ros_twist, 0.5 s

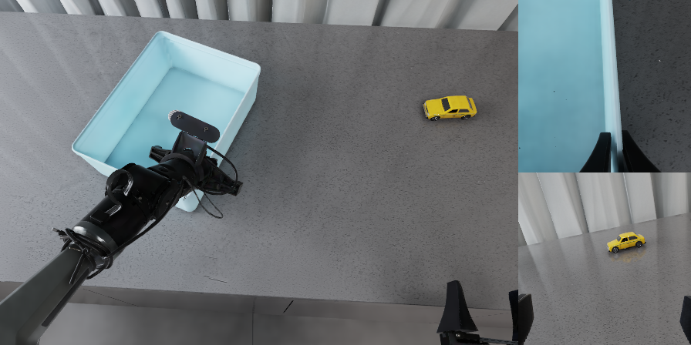R 185 -311 115, 100 -6 -7, -7 -97 -21, 99. L 408 117 84, 58 -24 -78, -40 -92 -1, 5. Camera 112 22 686, 42 1 -91, 2 -100 0

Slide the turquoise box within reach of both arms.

right_twist: {linear: {x: 0.000, y: 0.000, z: 0.000}, angular: {x: 0.00, y: 0.00, z: 0.00}}
right_gripper: {position: 0.099}
left_twist: {linear: {x: -0.020, y: 0.071, z: 0.001}, angular: {x: 0.00, y: 0.01, z: -0.14}}
left_gripper: {position: 0.000}
